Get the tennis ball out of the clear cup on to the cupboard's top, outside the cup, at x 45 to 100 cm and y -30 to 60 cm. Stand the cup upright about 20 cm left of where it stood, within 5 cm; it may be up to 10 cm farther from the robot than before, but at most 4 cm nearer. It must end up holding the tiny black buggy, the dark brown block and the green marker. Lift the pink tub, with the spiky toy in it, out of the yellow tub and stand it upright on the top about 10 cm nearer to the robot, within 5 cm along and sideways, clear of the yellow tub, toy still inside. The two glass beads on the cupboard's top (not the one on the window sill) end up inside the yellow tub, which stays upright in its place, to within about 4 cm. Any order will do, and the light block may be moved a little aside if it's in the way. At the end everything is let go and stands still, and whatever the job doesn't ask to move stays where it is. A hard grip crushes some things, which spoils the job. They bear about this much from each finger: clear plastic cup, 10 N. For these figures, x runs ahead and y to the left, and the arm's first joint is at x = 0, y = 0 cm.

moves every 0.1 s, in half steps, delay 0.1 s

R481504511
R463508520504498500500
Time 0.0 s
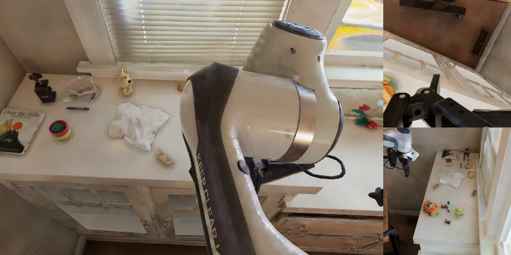C556 R514637302479596484411474462088e525574195

R426516541506496500500
R393522559508496498500
R364530576510496498500
R346534587512496499500
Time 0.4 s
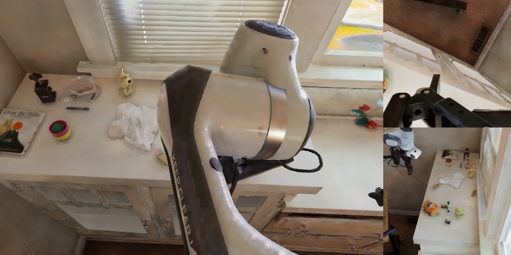C556 R502639309480597488413477457088e523573198

R337538594512496499500
R337538596512496499500
R337534600510496498500
R337530604510496498500
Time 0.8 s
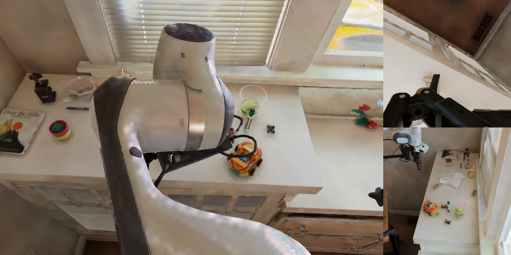C556 R478645320482598494414481452088e519571208

R335528606510496498500
R333528608512496499500
R333528610512496499500
R331528610510496498500
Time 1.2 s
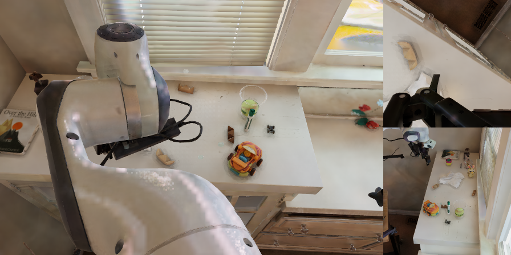C556 R454650333483599500416486447088e510572222

R331530612510496496500
R332530614512496497500
R334532618514496495500
R334532620514496493500
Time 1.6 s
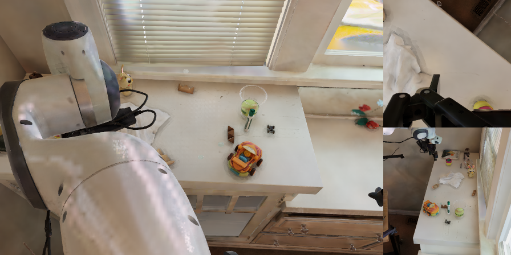C556 R429655345483598505419488443088e499577238

R334534620514496493500
R332534622514496493500
R344540615514496493500
R359544607512498493500
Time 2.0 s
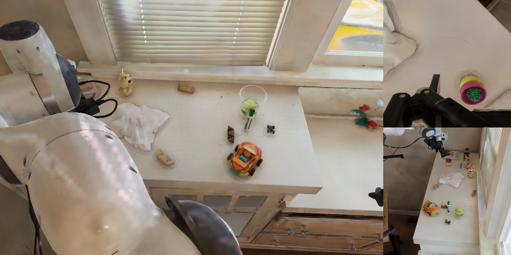C556 R405661359484598511421494439088e486587253

R384556591510498492500
R402564579508500492500
R429558563506502494500
R450548552504502494500
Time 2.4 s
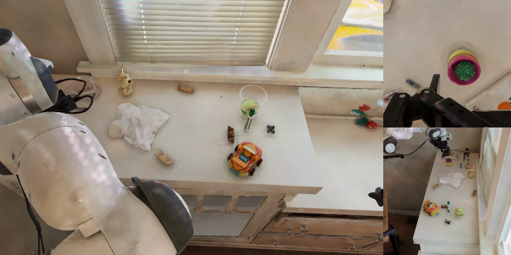C556 R389670368485598515422497437088e475601264

R472526537502502494500
R487506527502504494500
R497494520502504496500
R501488514502504496500
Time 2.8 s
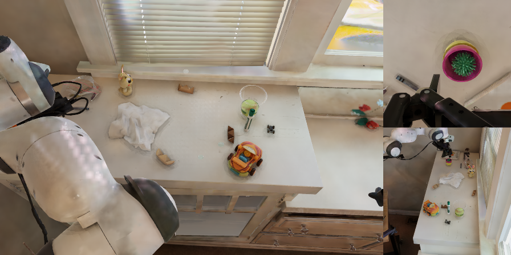C556 R385675372485598515423498437088e471609268

R504490508502504494500
R504494508502504494500
R502496508
R500498506
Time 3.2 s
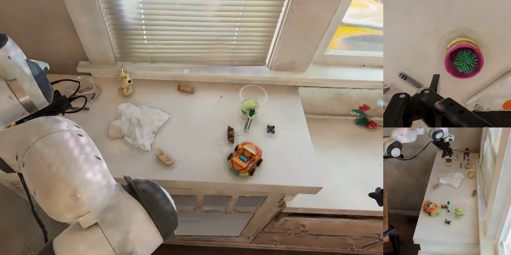C556 R385674372487598516422499438088e470610268

R500500504
hold
hold
hold
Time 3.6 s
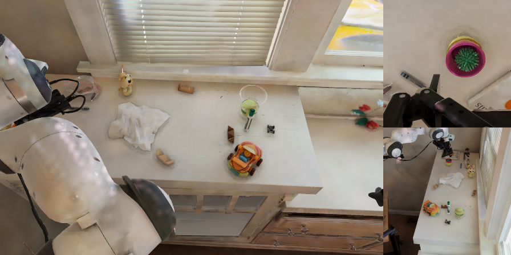C556 R385674373487598516421500438088e469612268

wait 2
R506520500
R510542502
R510564504
R506576508
R500574510
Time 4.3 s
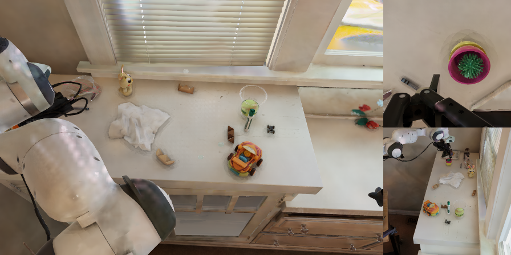C556 R386680373489598515421501439088e469613269

R495564512
R496540510
R498520508
R498506506
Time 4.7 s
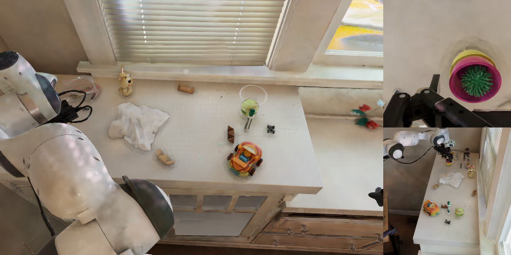C556 R386688374490598515421501439088e468615270

R498500506
R500500506
R500500506
R500502502502498504460
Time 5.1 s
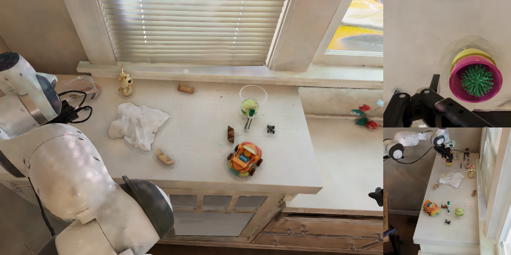C556 R386688375489598516421501439088e468615270

R502502498500498502460
R502500494498498502460
R502496494498498502460
R500494494498498502460
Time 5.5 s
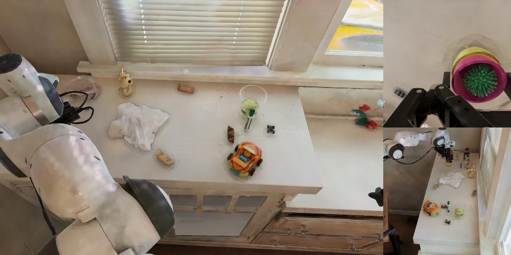C556 R386689375488598517421501439059e469615270

R500496494498498502460
R498498494498498500460
R498500496498498500460
hold
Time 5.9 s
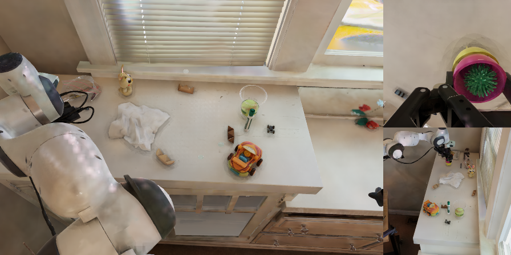C556 R386688375488598517421500438059e469614270

hold
hold
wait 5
R500482500
R500462500
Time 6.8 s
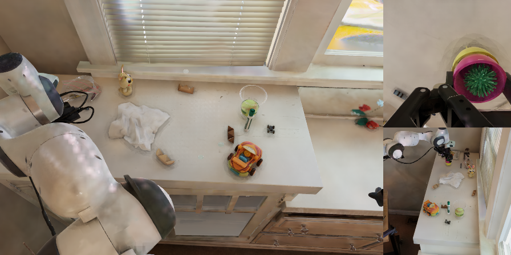C556 R386688374488598516422500438059e469614270

R500438498
R500422494
R507434470
R515454447
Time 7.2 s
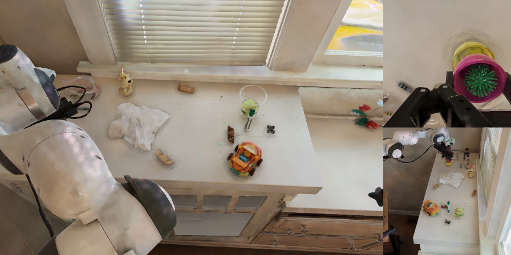C556 R386680374487598516422500438059e470611268

R526478413
R535494388
R539518386
R541538388
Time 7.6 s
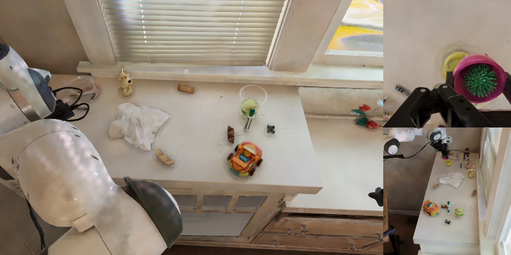C556 R388678363488598514423500436059e474601263

R538558412504506502490
R531570433504506502490
R524562459504508502490
R515548475506508502490
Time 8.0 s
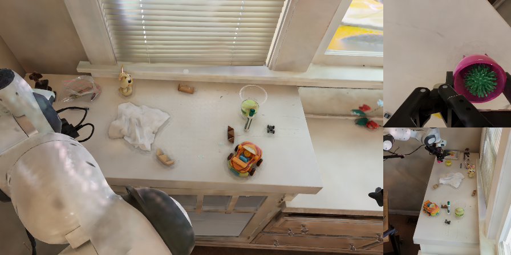C556 R392687352488598513424499436059e477594257

R507532488506508502490
R504524494506506502490
R502510498506506502490
R500504500506506502490
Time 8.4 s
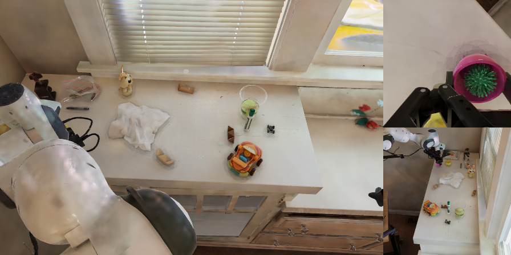C556 R393692350488598513423499436059e478593256

R498498502506506502490
R498496502506506502490
R500496502506506500490
R502496500
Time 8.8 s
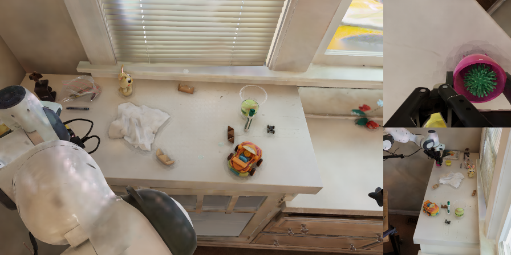C556 R393693351487598515422499437059e478593256

R504496500
R504498502
R504500504
R504502504
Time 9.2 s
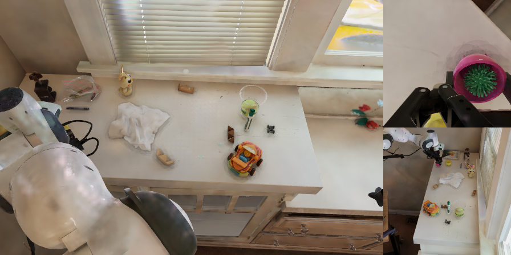C556 R393692350487598516421500438059e478592255

R502502504
hold
hold
hold
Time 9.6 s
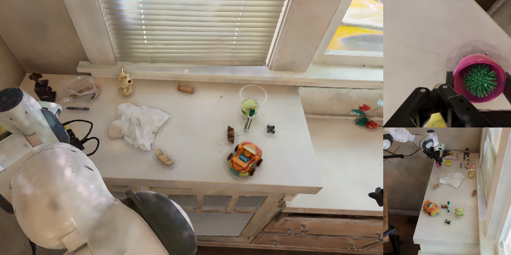C556 R394692351488598517421501438059e478592255

hold
R496502500500500502529
R496502502500498502529
R496482500498498502529
R498464500498498500521
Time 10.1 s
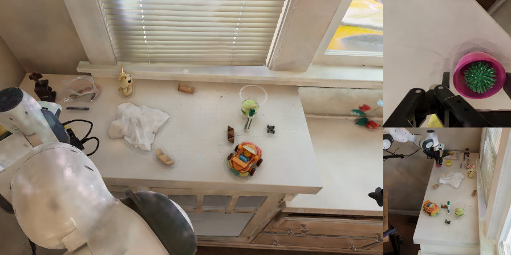C556 R393692351488598517421501438075e478592255

R514448501498500500512
R532438498
R578446496492500496500
R620460496490498494500
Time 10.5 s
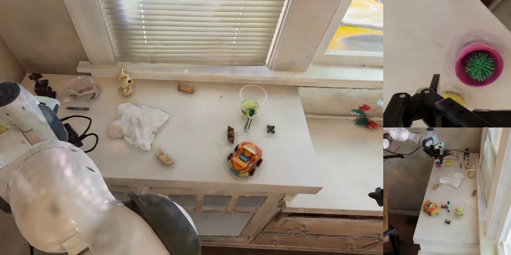C556 R395685352487597518421501439088e481589253

R660478494486498493500
R683488489486496493500
R691494481484496495460
R689494475484494497460
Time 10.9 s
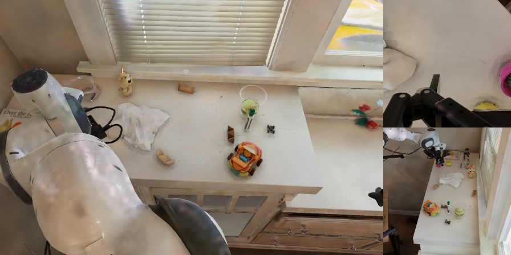C556 R420683356492598516420503441085e489584250

R686494471484494497460
R684492469484494499460
R680492470484496499470
R677492472484496499479
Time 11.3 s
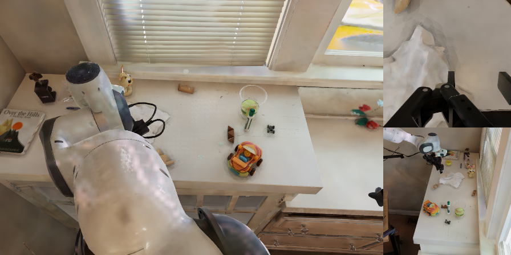C556 R449682356496599512419504441046e498579245

R673492474484496499489
R671492476484494501500
R669492478484494501500
R667492480486494501500
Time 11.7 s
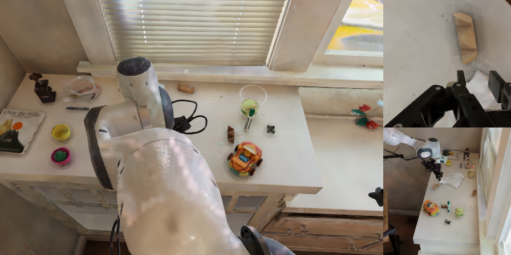C556 R478682356500600507419504441035e505576242

R653494481486494501500
R641498483488494501500
R605508485490494504500
R577516486490494504500
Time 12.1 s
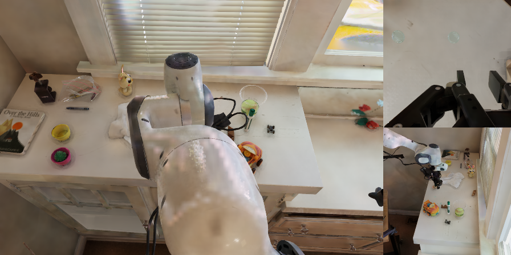C556 R502682356502600503419503442035e509576241

R539526486492494504500
R510534490494494504500
R496528494494494506500
R494520500496494506500
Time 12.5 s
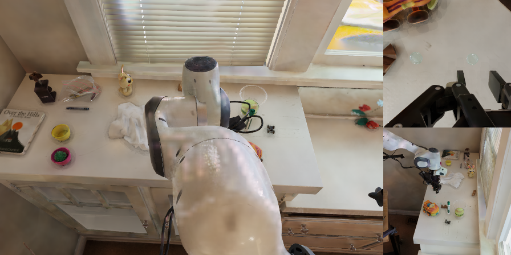C556 R508686353502600500419502442035e511576241

R492512506498494506500
R492506508500494506500
R492504508500494506500
R494504508500496506500
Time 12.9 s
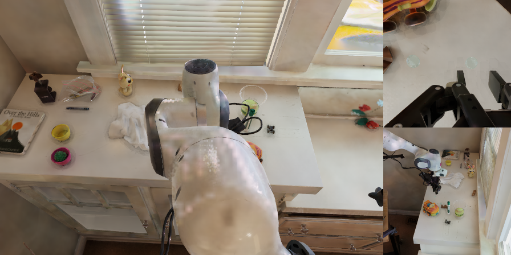C556 R507687353502600500420501440035e510576242

R496504508
R498502506
R500500506
R498498506
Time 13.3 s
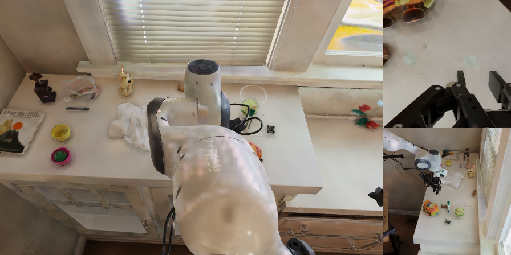C556 R507688353500600499421499439035e510576243

R498498504
hold
hold
hold
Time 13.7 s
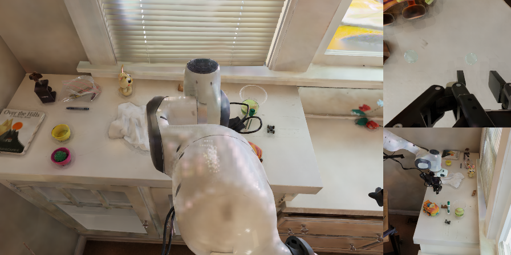C556 R507687354500600500421500439035e510577243

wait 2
R506514490
R511528484
R511540482
R511546482
R507546484
R503542488
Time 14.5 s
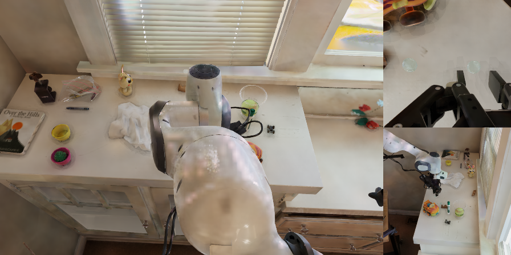C556 R508693353500600499420499440035e510577245

R500538490
R500536492
R500526492
R500516492
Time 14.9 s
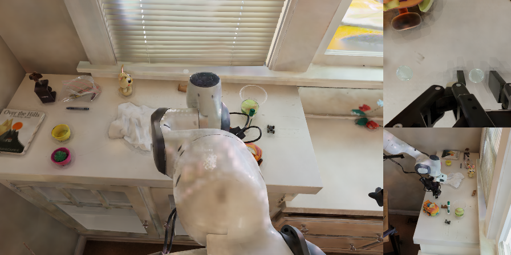C556 R509698352500600498420499440035e510578246

R500508494
R500506494
R500506492502500500464
R500504492502500500465
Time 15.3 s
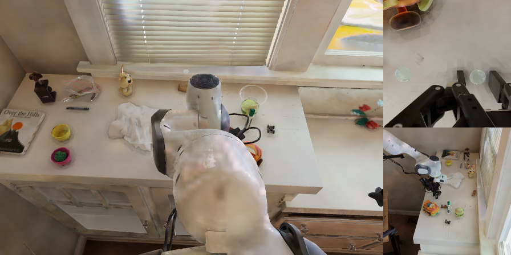C556 R509698353500600499420500440032e510578247

R500506490502500500468
R499506488500500500477
R484494491500500500482
R470480495500500500482
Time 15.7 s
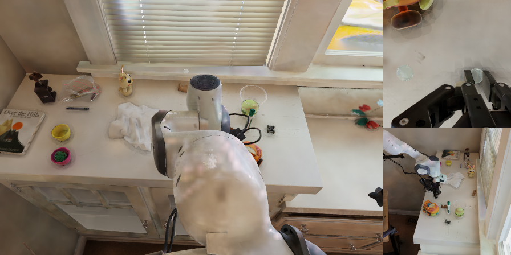C556 R509698353500600500420500440017e510578246

R440450501502500502482
R414422508
R383394517504502504490
R365374522504504504490
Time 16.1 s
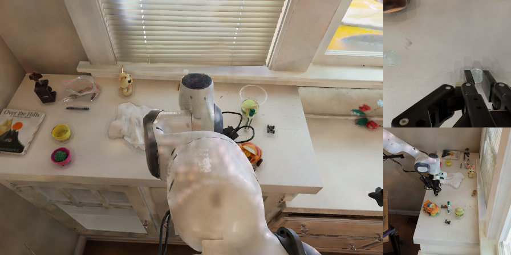C556 R499693354498600502422500438017e508577244

R347384525504506504490
R336402528504506504490
R328434532502508504490
R326460536502508504490
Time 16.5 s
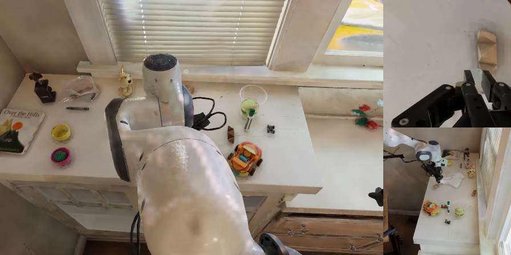C556 R475679357494600507422500437017e505577242

R324480542502508502490
R322490548500508502490
R319494552502508502490
R317492555502508502490
